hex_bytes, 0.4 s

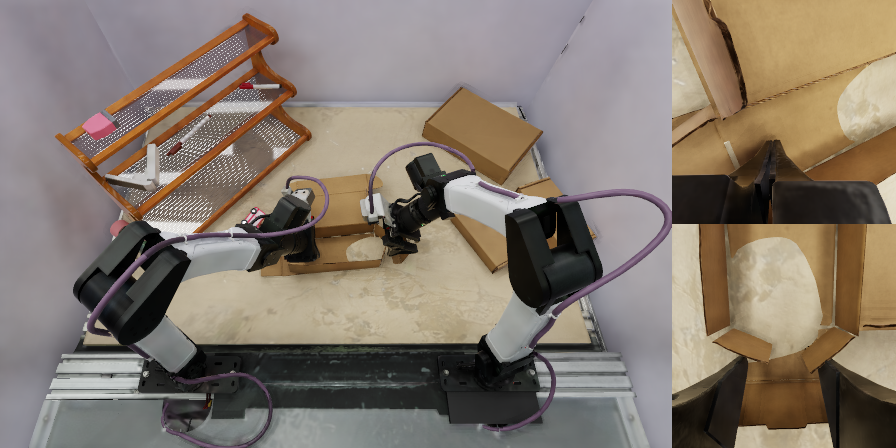R 126 818 406, -63 77 -7, -11 0 99, 58. L -45 841 389, 39 79 47, 92 -37 -14, 0. Camera 861, 0 88 48, 100 -1 0

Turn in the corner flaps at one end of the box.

7F78008017FB7FA7FD8F4800800800800800800FFF
